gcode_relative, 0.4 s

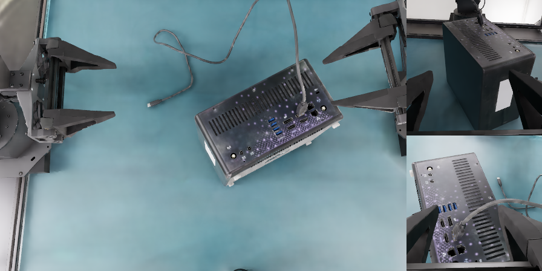R -19 -152 319, -7 89 -45, 99 13 10, 53. L -4 177 293, -1 -100 -8, -100 0 4, 70. Camera -185 24 793, 20 2 -98, -4 -100 -3

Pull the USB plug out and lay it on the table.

T1 G91 G1 X-2.4 Y19.2 Z2.3 A-15.2 B-0.8 C4.6 S37.7
